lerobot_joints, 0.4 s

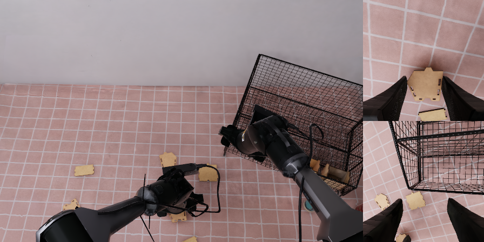R joints 21 98 -76 -2 55 47, 364 -150 148, 25 10 -96, -38 -91 -19, 64. L joints -51 112 -70 -1 51 -60, 226 19 30, 0 0 -100, 15 -99 -1, 51. Camera 18 8 939, 47 0 -88, 0 -100 1
{"right_j1.pos": 21.2, "right_j2.pos": 98.0, "right_j3.pos": -75.9, "right_j4.pos": -2.2, "right_j5.pos": 55.0, "right_j6.pos": 47.2, "right_grip.pos": 65, "left_j1.pos": -51.5, "left_j2.pos": 111.6, "left_j3.pos": -70.4, "left_j4.pos": -1.1, "left_j5.pos": 51.4, "left_j6.pos": -59.7, "left_grip.pos": 51}

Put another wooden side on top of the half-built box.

{"right_j1.pos": 21.2, "right_j2.pos": 98.0, "right_j3.pos": -75.9, "right_j4.pos": -2.2, "right_j5.pos": 55.0, "right_j6.pos": 47.2, "right_grip.pos": 66, "left_j1.pos": -51.5, "left_j2.pos": 111.4, "left_j3.pos": -70.9, "left_j4.pos": -0.5, "left_j5.pos": 51.8, "left_j6.pos": -60.2, "left_grip.pos": 40}
